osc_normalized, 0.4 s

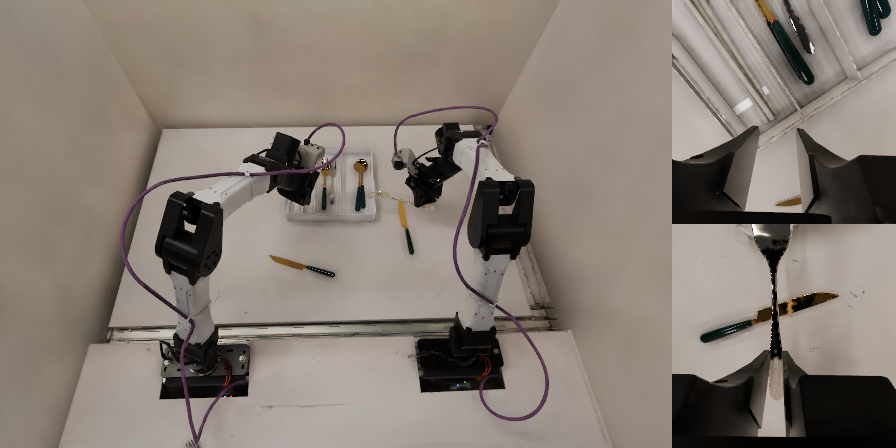R 404 -246 94, 6 50 -87, 95 -29 -10, 13. L 422 77 100, 42 -39 -82, -60 -80 8, 34. Camera -186 10 954, 52 -2 -86, -3 -100 1

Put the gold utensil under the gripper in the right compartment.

[0.082, 0.330, 0.000, 0.019, 0.038, -0.458, 1.00, -0.277, -0.032, -0.004, -0.064, -0.043, -0.460, 0.15]
